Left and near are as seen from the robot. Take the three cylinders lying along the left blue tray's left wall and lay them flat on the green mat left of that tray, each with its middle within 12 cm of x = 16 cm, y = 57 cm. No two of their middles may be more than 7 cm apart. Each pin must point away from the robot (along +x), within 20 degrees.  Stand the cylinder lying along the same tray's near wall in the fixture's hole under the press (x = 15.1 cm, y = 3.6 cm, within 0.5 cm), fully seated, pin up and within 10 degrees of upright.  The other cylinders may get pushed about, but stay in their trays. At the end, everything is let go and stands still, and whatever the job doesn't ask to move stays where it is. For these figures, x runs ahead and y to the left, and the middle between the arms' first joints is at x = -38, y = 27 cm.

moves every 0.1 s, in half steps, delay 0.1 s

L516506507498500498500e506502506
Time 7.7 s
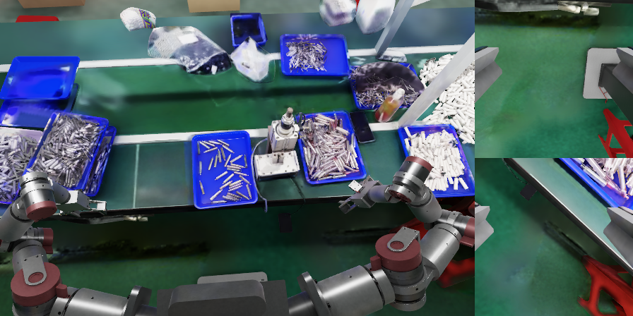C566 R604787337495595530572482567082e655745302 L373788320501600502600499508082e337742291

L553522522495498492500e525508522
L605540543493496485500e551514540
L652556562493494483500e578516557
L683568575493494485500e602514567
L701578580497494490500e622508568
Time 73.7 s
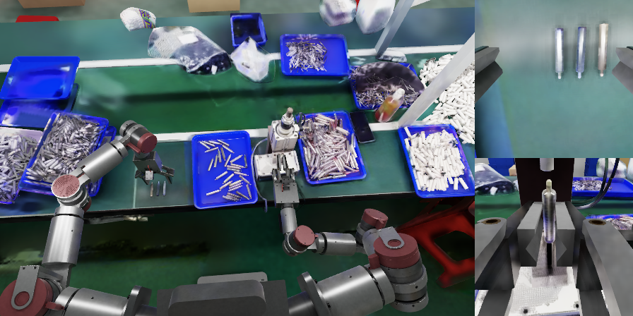C566 R545788379498517598600502502009e611779292 L424816360507599485400507499081e384719320

R502508506
R499506508
R499504508
R499502508
R500502506e497506488
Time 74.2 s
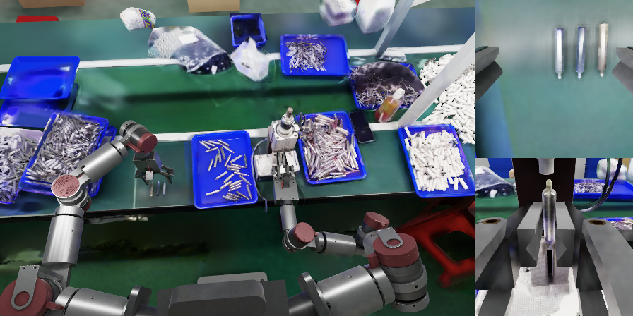C566 R545790380498518598600502502009e611780290 L424816360507599485400507499081e384719320

R500504506e497506484
R500508502
R500506504
R500504504
R500504502
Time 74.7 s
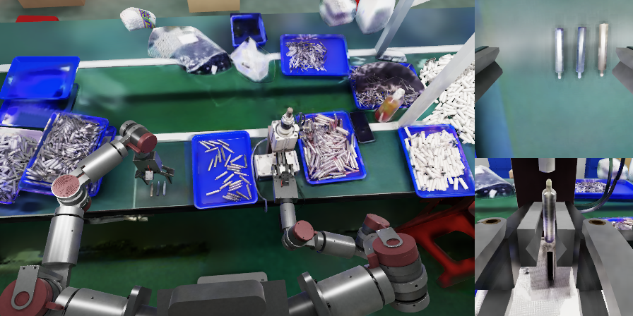C566 R545790382498518598600502502009e611781289 L424816360507599485400507499081e384719320

R500506500
R500504500
R500504498
R500504498e497506486
R500504498e497506486
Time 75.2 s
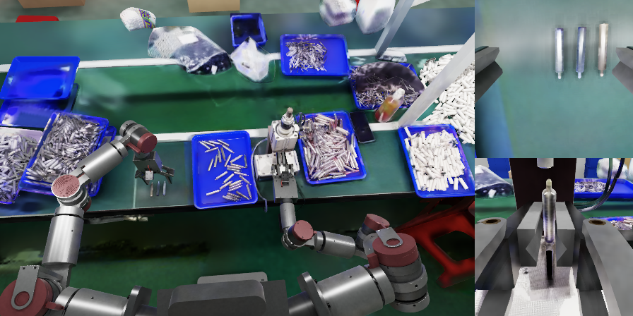C566 R545791382498517598600502502009e611781289 L424816360507599485400507499081e384719320

R500506496
R500504494
R500502496
R500502500
R500504502
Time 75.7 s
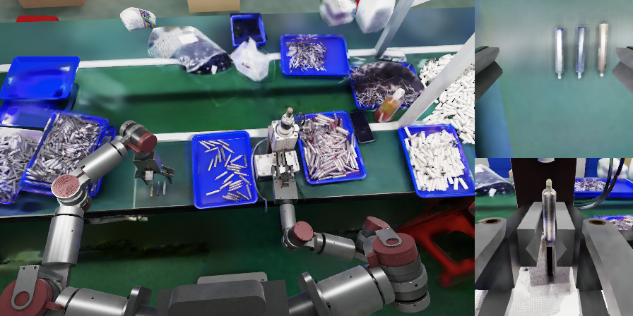C566 R545792382498517598600502502009e611781287 L424816360507599485400507499081e384719320

R500504502
hold
hold
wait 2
R500500504492500499492
R500502506486500499492
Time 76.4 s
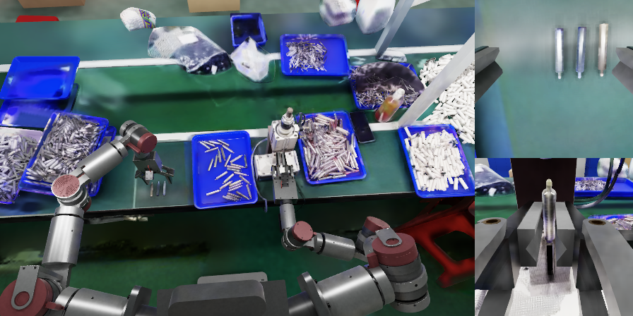C566 R545793382498520598600501502009e610781287 L424816360507599485400507499081e384719320

R500502504490500501492
R500500504490500501492
R500502504488500499492
R498502504486500501492
R500502502492500501492
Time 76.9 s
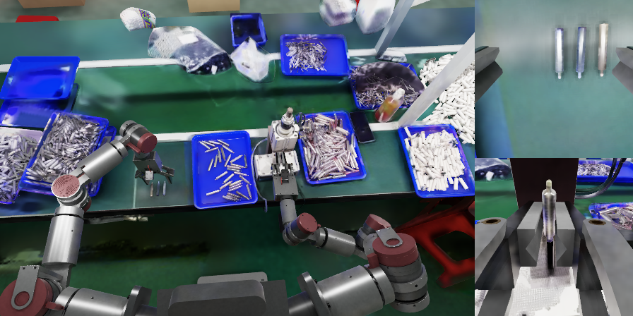C566 R545793382498529596600501502009e609780289 L424816360507599485400507499081e384719320

R500502502492500501492
R500502504490500499492
R500504504488500499492
R500502504490500499492
R500502504492500501492
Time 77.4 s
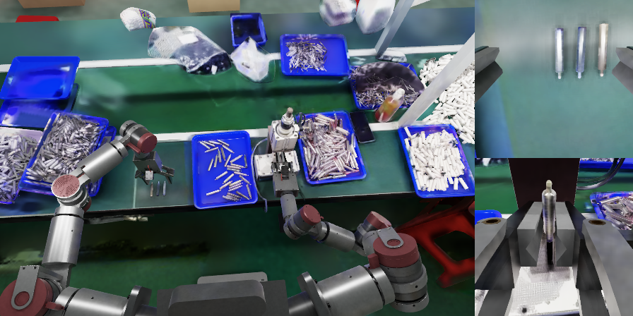C566 R545794383498538592600501502009e608779292 L424816360507599485400507499081e384719320

R500504504492500501492
R500504502494500500492
hold
R500504500
hold
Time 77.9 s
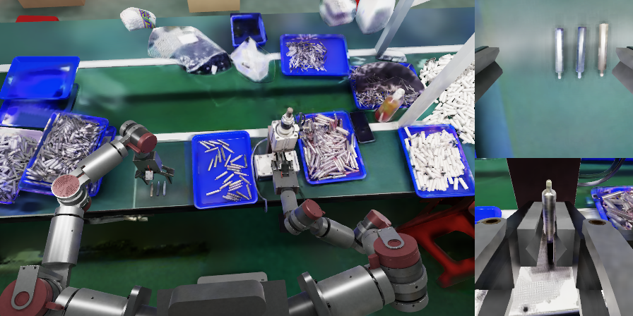C566 R545794384497542591600502502009e607779294 L424816360507599485400507499081e384719320

hold
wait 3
R500502500500500500514
R500500500500500500512
R500500500500500500509
hold
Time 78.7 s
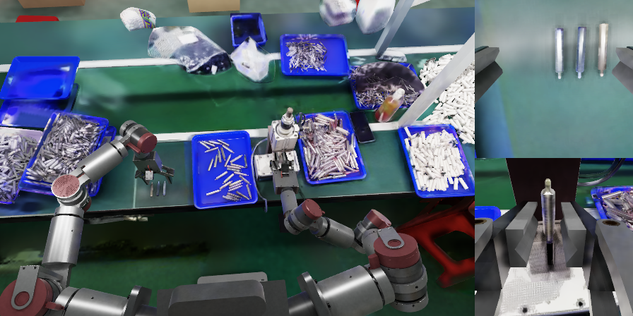C566 R545795384498542591600501502019e607778294 L424816360507599485400507499081e384719320

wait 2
R498494494
R501488488
R501484484500500500511
R501482482500500500511
R501480482500500500522
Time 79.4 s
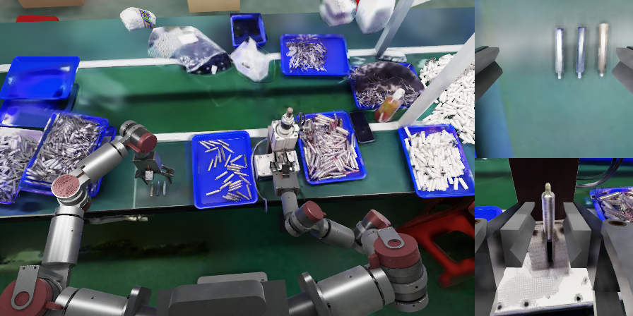C566 R545792382498542591600501502026e606779294 L424816360507599485400507499081e384719320

R499480480500500502517
R499482480500500502525
R501482482500500500517
R501480482500502500533
R499480480500502500525
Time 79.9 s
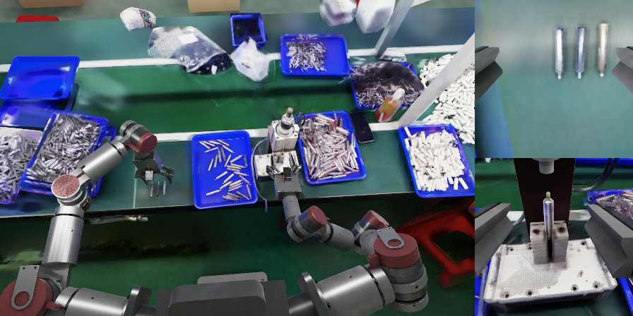C566 R546787377498542591600501502062e604779293 L424816360507599485400507499081e384719320

R499488488500500500516
R498496496
hold
hold
hold
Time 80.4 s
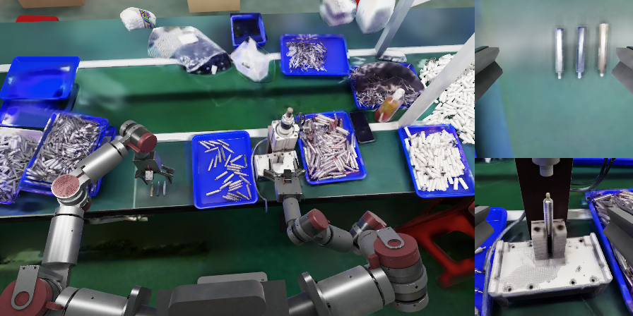C566 R546786374498543590600501501082e603779293 L424816360507599485400507499081e384719320

hold
hold
hold
hold
hold
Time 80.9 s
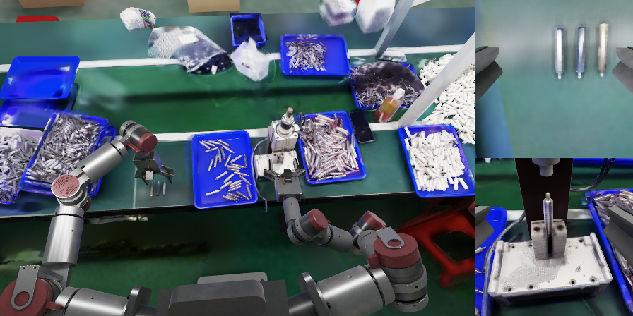C566 R546786374498543590600501501082e603779293 L424816360507599485400507499081e384719320

hold
hold
hold
hold
hold
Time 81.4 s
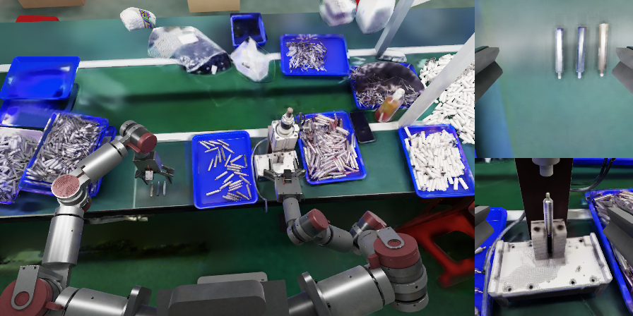C566 R546786374498543590600501501082e603779293 L424816360507599485400507499081e384719320

done
